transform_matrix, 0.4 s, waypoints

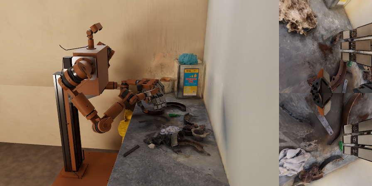R 419 44 93, 16 -28 -95, -95 -29 -7, 73, tips -132 -44 139, -175 -128 132, -152 -157 130, -126 -181 117. L 408 263 88, 1 7 -100, 93 37 3, 71, tips -132 54 133, -163 133 128, -139 162 127, -113 187 115. Camera 511 -1715 871, -9 93 -34, 99 10 0
right matrix: 0.256 -0.954 0.157 0.419 -0.915 -0.291 -0.278 0.044 0.311 -0.072 -0.948 0.093; gripper: 0.073; thumb: -0.132 -0.044 0.139; index: -0.175 -0.128 0.132; middle: -0.152 -0.157 0.130; ring: -0.126 -0.181 0.117
left matrix: -0.376 0.927 0.006 0.408 0.924 0.374 0.075 0.263 0.067 0.034 -0.997 0.088; gripper: 0.071; thumb: -0.132 0.054 0.133; index: -0.163 0.133 0.128; middle: -0.139 0.162 0.127; ring: -0.113 0.187 0.115

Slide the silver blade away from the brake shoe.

right matrix: 0.389 -0.899 0.200 0.467 -0.868 -0.431 -0.248 0.036 0.309 -0.077 -0.948 0.070; gripper: 0.072; middle: -0.152 -0.157 0.129; ring: -0.126 -0.182 0.117
left gripper: 0.070; middle: -0.140 0.163 0.127; ring: -0.114 0.187 0.115
